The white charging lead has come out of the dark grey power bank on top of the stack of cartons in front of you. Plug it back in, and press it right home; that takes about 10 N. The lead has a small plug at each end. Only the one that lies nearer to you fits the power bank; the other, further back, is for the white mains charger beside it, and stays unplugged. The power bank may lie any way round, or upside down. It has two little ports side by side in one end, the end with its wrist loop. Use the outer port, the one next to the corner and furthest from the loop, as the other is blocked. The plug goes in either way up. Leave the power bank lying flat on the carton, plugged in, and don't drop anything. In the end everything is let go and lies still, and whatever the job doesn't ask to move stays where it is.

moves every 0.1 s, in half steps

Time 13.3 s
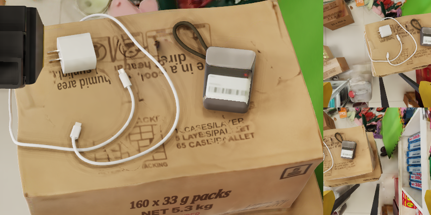C567 R554636323500588548600501498093 L454639325503589545600499494093

R483522511503500500500 L507522505503502500486
R467544522504502499500 L514544507504502502486
R456558531507502499500 L519560510507504502479
R458546540517508499500 L520550515515504503486
R466536547523512496500 L518540522521502503492
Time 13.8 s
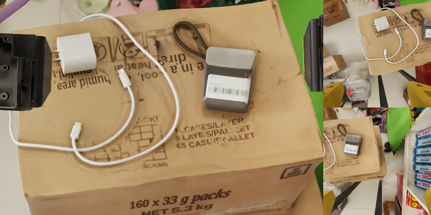C567 R545650325498590543600502502093 L458652325505591541600498491067

R481512539523512496500 L511516522521500503500
R480514542524512498500 L510518525521500503486
R476520543524512498500 L510526525521500503486
R466538544524512498500 L514544520519502505492
R477518538522510498500 L510524518517500504500
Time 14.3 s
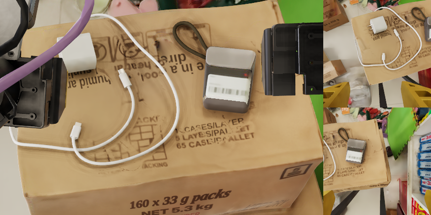C567 R538661330499588547600500501093 L461663326506590544599499489053

R480516542523512499500 L508520522519500505486
R477518548526512500500 L509524526524500504486
R467540548523512499500 L512542521521502503492
R475524539520510499500 L508524519518502503500
R477524545521512501500 L508518525521502503486
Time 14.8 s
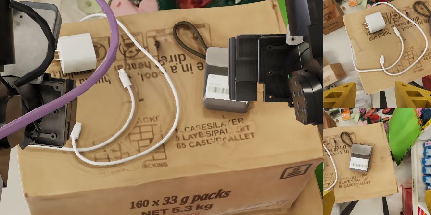C567 R531670334501585553600500499093 L463674327505588547599501486035

R477534550523512499500 L510522528523502502486
R467554551520512499500 L512542524523502502493
R476538540517510499500 L508524522520502502500
R479532546521512501500 L506518526523502502500
R478532549526512500500 L507518530525502502500
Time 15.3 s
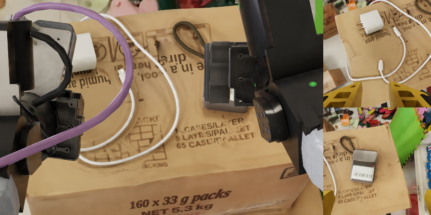C567 R525681339503582558600499496093 L465684329506586551599503484025

R468550550526512500500 L510538525525504502500
R478536539520510499500 L508522522520502502500
R480532542524512501500 L506520526523502502500
R483526545527512501500 L506518532525504502500
R480538542527512501500 L505534525521504501500
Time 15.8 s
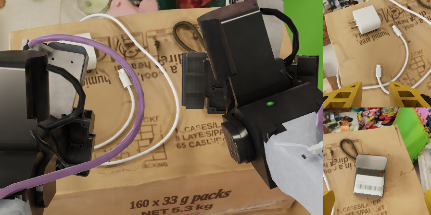C567 R520693343505578563600498494093 L467695329507582557598504482025

R482538535523510499500 L505530522517504502500
R490514535523510502500 L505510527517504502500
R494502534523510502500 L505502527518504503500
R497502528523510502500 L504504523517506502500
R498510523518510500500 L504510515514506501500
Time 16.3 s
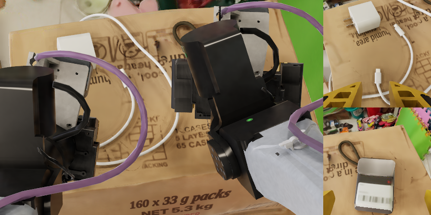C567 R517700346507573568600498492093 L467700330507579560598505482025

R498514517516508500500 L503508513513506503500
R500508518516508500500 L504504515513504503500
R501504517516508500500 L503502516511504501500
R500504516514508501500 L501504514510504502500
R500506516513508500500 L503506513510506502500
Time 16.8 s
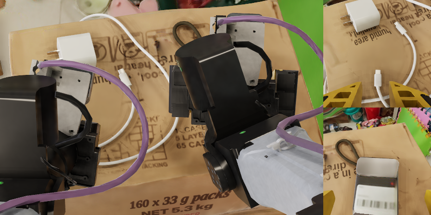C567 R517703347508570571600498491093 L467703331507578562598506481025

R500502513511508501500 L502502512510504502500
R502498512510508500500 L503496510508504501500
R503494510510506500500 L503492510508504501500
R505494509507506499500 L503492510507504502500
R506496508507506499500 L502492509506504501500
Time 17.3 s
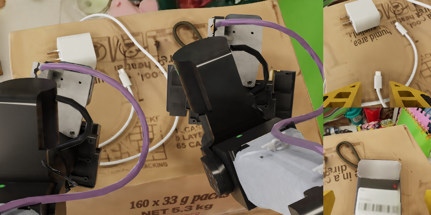C567 R516704347508568573599499490093 L467704331507577564598507481025

R505498506504506499500 L504494507506504501500
R504498505504504499500 L502494506
R503500503 L504496505
hold
hold
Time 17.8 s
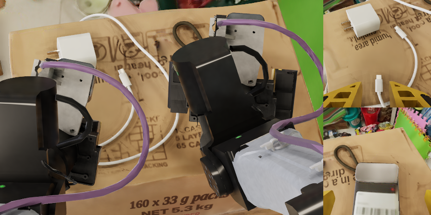C567 R517703348510567574599499488093 L467703332507575565598508480025

hold
hold
hold
hold
hold
R499516498 L500514497
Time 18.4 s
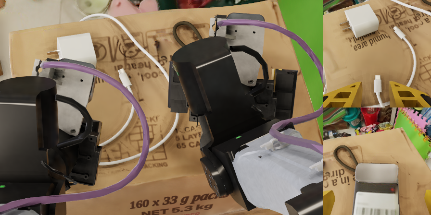C567 R517704348510566574599499488093 L468703332508575565598507479025

R496528498 L500524497500500503500
R495536497 L500528497
R496520501 L500516503
R497510505 L499506508
R498506507505502503500 L498504510504500505500
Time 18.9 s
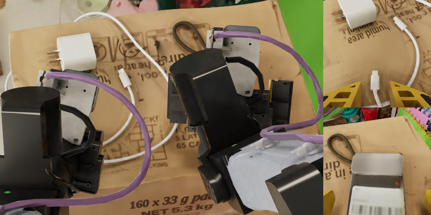C567 R516710347510568573599498488093 L468708331508576564598507479025

R498512504 L498508507
R500516503 L498510504
R498514504 L497512503502500506500
R497512503 L497512503502500506500
R498508501 L495508504502500506500
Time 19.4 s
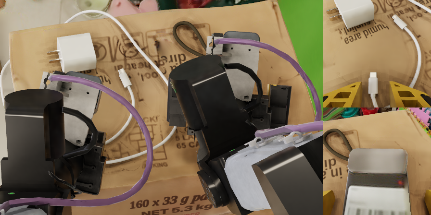C567 R516713347510567573599499487093 L468710332509576565597508478025

R498504501 L496506501
L495506497
L495506497
L495506497
L495506497
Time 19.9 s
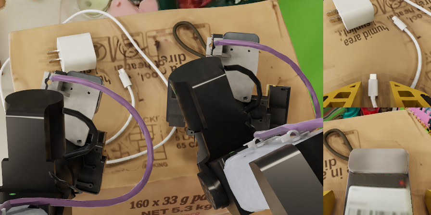C567 R516713348510567574599499487093 L468710332509575565597509477025

L496506495
L496506495
L496506495
L496506495
L496506495
L496504495
L496504495
L496504495
L496506495
L496504495
L496504495
L496504495
L497504497
L499504496
L499504496
L499504496
L497504497
L499504496
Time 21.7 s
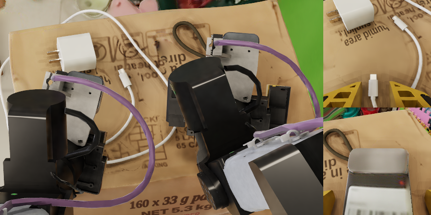C567 R516713348510567574599499487093 L468710332508575566597510477025

L499504496
L499504496
R500500500500502500460 L499504496497498500475
R500500500500502500460 L499504496497500500475
R500500500500500500460 L500504497499500498491
R500500500499500498460 L500504497499500498492
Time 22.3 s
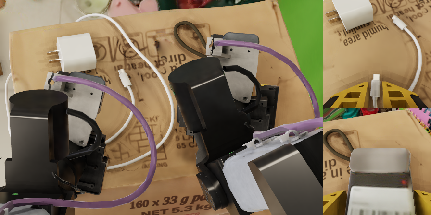C567 R516713348510567574599499487066 L469710332508575566597510477010

R500500500499500498460 L500502497499498498492
R501500502499500498460 L500502497
R500472500 L500484503499502498492
R500446500499496498490 L501466507499504498492
R500436500499480498490 L504454515502518496492
R497426505503464500490 L508444525508530494492
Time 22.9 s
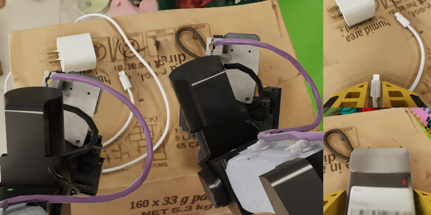C567 R517711346509569572599497490066 L467710331507578562596510475010

R489426515507450505490 L518440540512542490492
R485434513508442506490 L529432551517550486492
R478446505507436505490 L540428563521556485492
R473450502507432505490 L542426569524558482492
R470450501508428506490 L545428570524558482492
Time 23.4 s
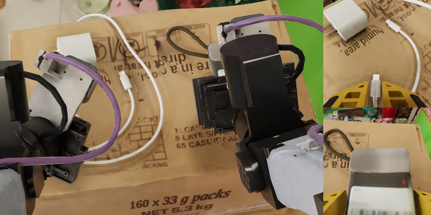C567 R519706347490571569599498517066 L467706335524579556589505455010

R470444504512428508490 L545428570526558481492
R467442507513426510490 L548430567526558481492
R464434509516426510490 L548432564525558480492
R463428518519426513490 L547434560525558480492
R464428519521424513490 L546436558525556480492
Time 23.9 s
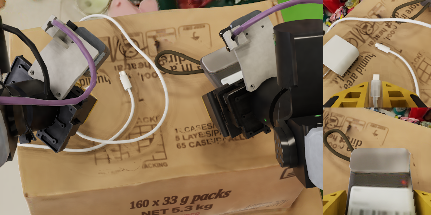C567 R519705346466573559587501549066 L472703343544576548573501432010

R466436515519424513490 L547440554523556478492
R468450506513424513490 L549442550522556476492
R469462497510424512490 L551444546519556476492
R472464492509424514490 L552444540519554476492
R474464490508424516490 L552446535518554475492
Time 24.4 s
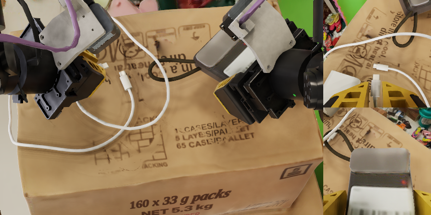C567 R519702349447572544564500577066 L476701350560573534551498414010

R477462488507426518490 L555448529517554473492
R480462485507426518490 L559452524515552474492
R483462480504428520490 L562452519514552473492
R485462476502428522490 L568452513511552473492
R488464473499430524490 L568454513510552471492
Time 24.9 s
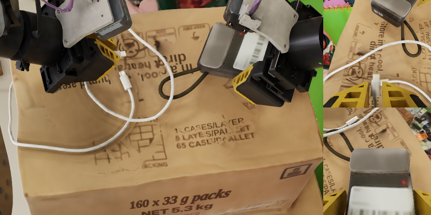C567 R521702353435573522530498595066 L482700353571569515524497403010

R487462469498438525490 L569456508507550471492
R486460465495448525490 L567456502505546472492
R484458462493464526490 L556456498504534473492
R481454464493478526490 L553456498505520475492
R480454470493490526490 L548456502505510478492
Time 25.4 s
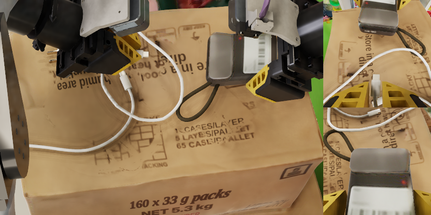C567 R522703351433574504504498600066 L489700353576565498501495400010

R481456477493496526490 L548458507506504479492
R482456484493498526490 L547460510506502479492
R481456487493500526490 L546460514506500479492
R481460490495502525490 L544460515506500479492
R480468488494502524490 L545460517507498481492
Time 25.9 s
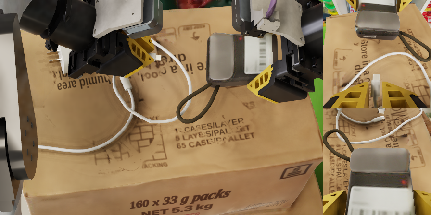C567 R522700350429570502502499600066 L493700352576565495498494400009

R483474488494500518490 L539460519509498480492
R485480492496500514490 L534460519509496480492
R490486498499502508490 L528458521509496480492
R496492501 L527458520509496480492
L526456522512498480492
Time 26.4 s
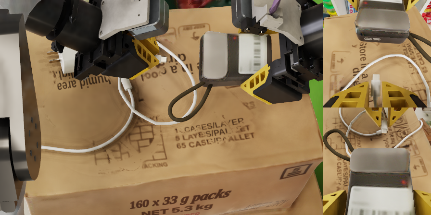C567 R520697349424565501502501600066 L494700351576565494499493400009

L526456522512498480492
L524458519510498481492
L521462516508498485492
L514466514508500488492
L507472512508500494492
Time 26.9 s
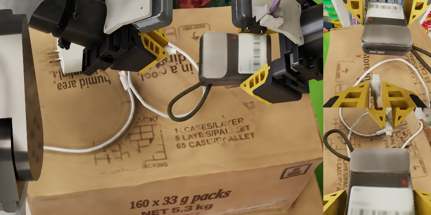C567 R519697349424565501502501600066 L497697353581559496499495400009

L502478509507500496492
L500486503
L498494501
hold
L497504500
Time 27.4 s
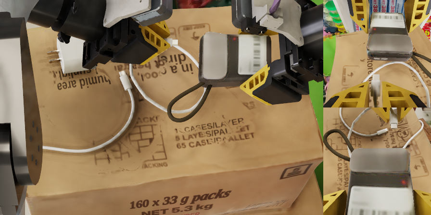C567 R519697348424565501503502600066 L498695354582558498499498400009

L497504500
L497504500
L497504500
L497504500
L497504500
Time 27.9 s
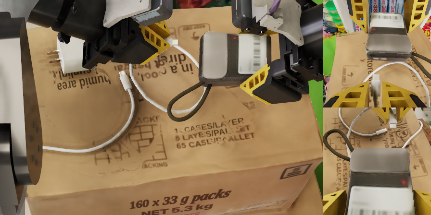C567 R519697349424565501503501600066 L498694354582558498499498400009

L499504498
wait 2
L499504498
hold
L503506500501500504492
L506508501504498507492
L510510500505498512492
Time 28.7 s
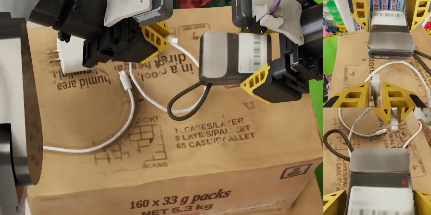C567 R520697349424565502503501600066 L498695355581559499499500400009

L515510496506496513492
L513508494503496513492
L513508497502496509492
L513510500501496507492
L515512496499496506492
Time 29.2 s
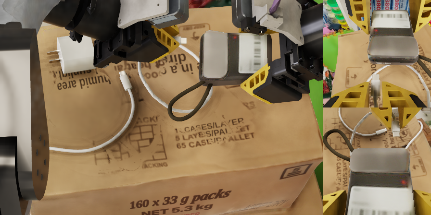C567 R520697349424565502503501600066 L501695355577563502500503400009

L511510494498498504492
L506506495
L502504496
L502504496
L501504494
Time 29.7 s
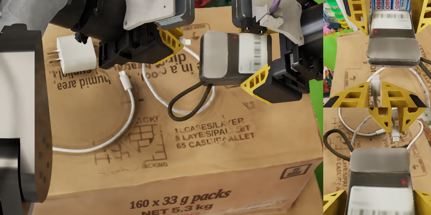C567 R520697349424565502503501600066 L502696355577564502500503400009

L501502494
L502502496
hold
hold
hold
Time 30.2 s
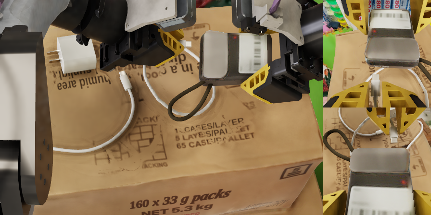C567 R520697349424565502503501600066 L502696354576564502501503400009

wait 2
L502500499496498501492
L504500499491498502492
L507500499491498502492
L510500500494500502492
L510498500
